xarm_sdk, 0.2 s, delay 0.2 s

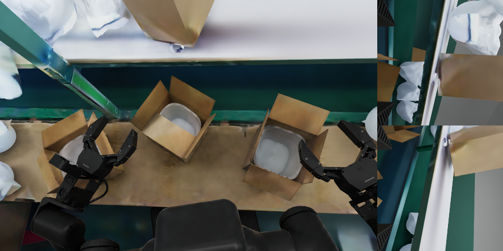R 262 -336 409, 92 27 -28, 28 -96 -1, 108. L 391 169 351, 80 -60 -6, -56 -78 27, 108. Camera 150 -30 1043, 26 2 -96, -16 -99 -6
right.set_servo_cartesian([262.2, -335.7, 409.2, -178.8, -73.6, 15.1])
right.set_gripper_position(850)
left.set_servo_cartesian([390.5, 168.7, 351.1, 103.0, -74.1, 40.7])
left.set_gripper_position(850)

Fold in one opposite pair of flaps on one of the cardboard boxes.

left.set_servo_cartesian([390.3, 56.8, 348.5, 96.7, -74.4, 36.8])
